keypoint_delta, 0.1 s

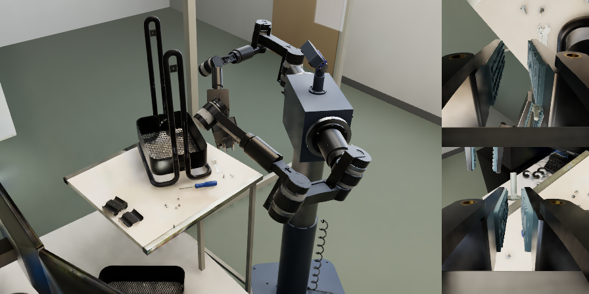R -6 1043 1606, 4 58 -81, -100 1 -4, 11. L 32 1049 1531, 11 85 52, -96 22 -16, 20. Camera 1251, 0 56 83, 100 0 0

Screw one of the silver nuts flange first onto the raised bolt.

R500500500489500500511500500 L475509501490507489497504498
